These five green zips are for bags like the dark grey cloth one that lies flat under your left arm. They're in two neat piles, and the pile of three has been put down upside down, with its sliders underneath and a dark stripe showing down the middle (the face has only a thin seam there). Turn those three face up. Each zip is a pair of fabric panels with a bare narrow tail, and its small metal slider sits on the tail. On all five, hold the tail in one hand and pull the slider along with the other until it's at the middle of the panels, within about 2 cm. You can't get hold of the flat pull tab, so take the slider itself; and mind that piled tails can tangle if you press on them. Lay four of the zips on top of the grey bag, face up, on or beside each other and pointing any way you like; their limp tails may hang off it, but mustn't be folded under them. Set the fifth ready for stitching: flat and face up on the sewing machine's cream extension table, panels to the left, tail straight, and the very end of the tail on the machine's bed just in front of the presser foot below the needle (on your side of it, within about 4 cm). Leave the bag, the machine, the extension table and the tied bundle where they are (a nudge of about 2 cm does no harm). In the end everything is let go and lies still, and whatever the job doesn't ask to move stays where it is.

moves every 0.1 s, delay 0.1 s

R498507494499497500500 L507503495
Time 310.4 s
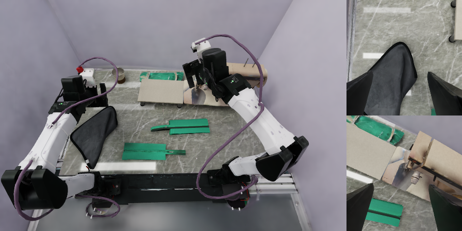C559 R531636385480544588591476533087 L415666371495559581600505502087

R497515488499493501500 L514507491
R493531474497485502486 L530514480499500499490
R490536463498477504486 L544515472500500499490
R486535456500472507479 L552514466501499498485
R483534455502469509489 L553516463502497498492
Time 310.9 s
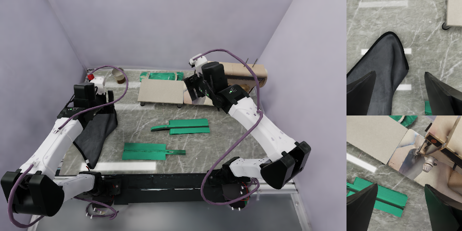C559 R530652376470553579586478546073 L426673364499563578600505497077

R479536456502467509482 L550519463501495498487
R477539456501465509489 L547522463500493498492
R476539455501465509487 L546522464500492498487
R476539453501465509494 L545522464501491498492
R476538451501465509500 L545524465500491499487
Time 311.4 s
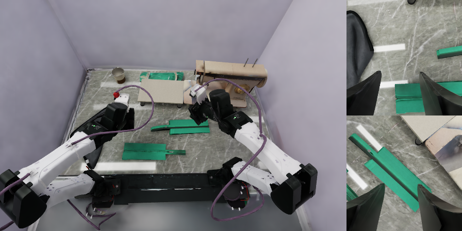C559 R527674356441556558565489575051 L451682348505564577599504490059

R477537450501465510500 L544527466500490499492
R477537449501466510500 L544529466499490500487
R478539448501466510500 L545527466500490499492
R478538448501466510500 L547523468501490498487
R478537448501466510500 L551516471503490496492
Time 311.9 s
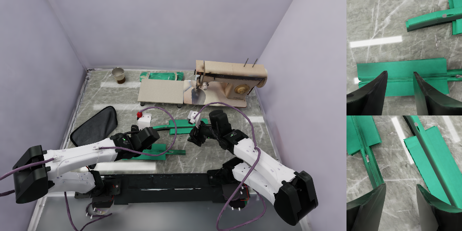C559 R523696335422556528534500594049 L472696331504569572599506488041

R480526458502471509500 L554511473504491494487
R483517469502477509500 L554512473504492494492
R486502485504485508500 L541508480504492496492
R489494495505490508500 L530504487504493497500
R491491498505493506500 L514496497505493497500
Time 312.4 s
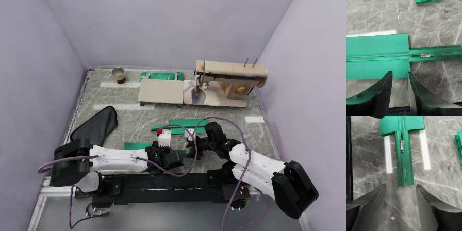C559 R519708321415552504508505600049 L492706318504570571600503491026

R493492498503495505500 L505492502505495498500
R495494498502496504500 L501490505505496499500
R495495497501496504500 L501490505505497500500
R496496497501497503500 L501490505505498501500
R498498498 L501490505505498501500
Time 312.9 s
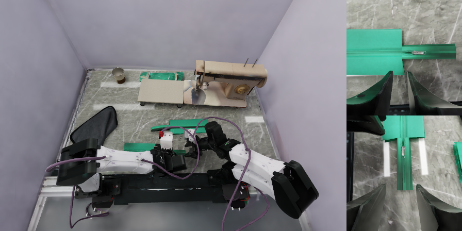C559 R517706321413549503504502600049 L494707317503570571600500495025

L501492504504499501500
L500496503503499501500
L499499501
hold
hold
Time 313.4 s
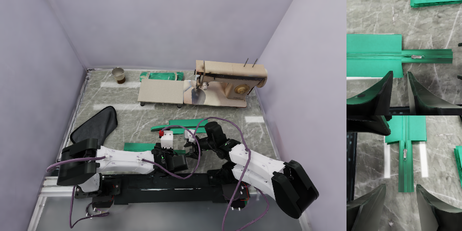C559 R517706321412547501503502600049 L495704318502567574600501496025

hold
hold
R500506502500498503500
R500512503500496508500
R498519504500493513500 L502501501
R497521507501491517500 L502501502499501501500
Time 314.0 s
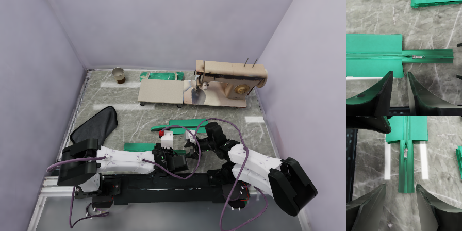C559 R517709320411545499501504600049 L495704318502567574600502496025

R493511508505492516500 L505503504
R490500511510493515500 L507504507499501503500
R495501506509497508500 L508506509499501504500
R497503505506499504500 L509506509499501505500
R498503504503500501500 L507506511499501505500
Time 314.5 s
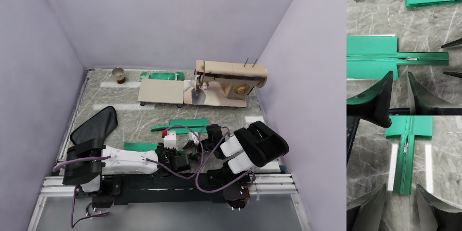C559 R516716321406532492493504600048 L498705319501567574600503496025

R500502503 L505506511499500505500
R501502502 L502505510499500504500
R501502503 L501504509500501504500
R501502502 L501504509500501504500
R501502502 L501504509500501504500
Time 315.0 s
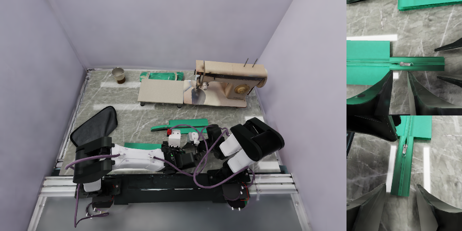C559 R516716322405531492492502600048 L501707321499567574600506495025

R501502502 L502503510500500504500
R501502502 L501503509500500504500
R501502502500501499460 L499501508
R501502502500501499460 L497501507
R501502501499501499463 L495501506
